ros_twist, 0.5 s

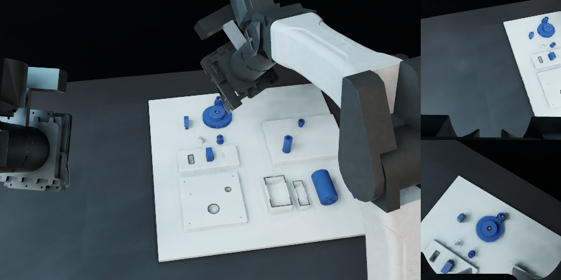R 482 -141 108, 51 25 -83, 51 -86 6, 55. L 297 169 178, 59 -16 -79, -26 -97 0, 30. Camera -112 -3 708, 64 -9 -76, -15 -99 -2

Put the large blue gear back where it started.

right_twist: {linear: {x: 0.060, y: 0.041, z: -0.040}, angular: {x: 0.10, y: -0.07, z: -0.32}}
right_gripper: {position: 0.055}
left_twist: {linear: {x: 0.000, y: 0.000, z: 0.000}, angular: {x: 0.00, y: 0.00, z: 0.00}}
left_gripper: {position: 0.030}
